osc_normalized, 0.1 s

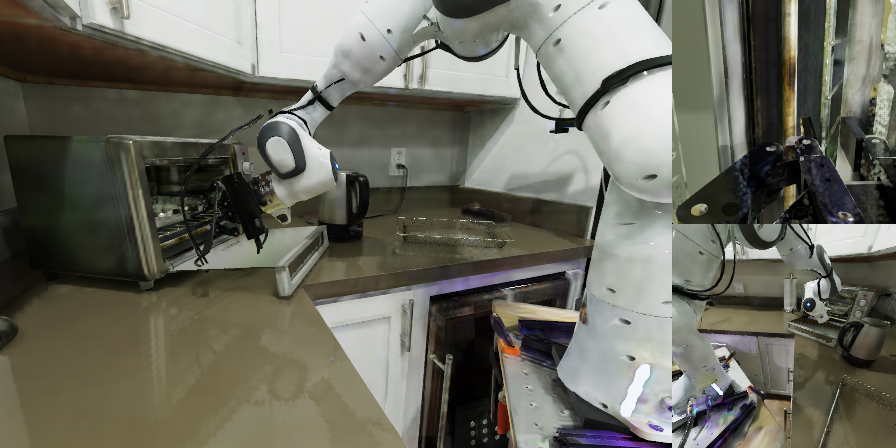R 794 -51 99, 91 19 -38, 37 8 93, 24. Camera 228 525 264, 35 -91 -23, -93 -37 1

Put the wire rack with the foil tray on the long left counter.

[0.000, -0.001, -0.002, 0.000, 0.000, 0.000, 0.50]
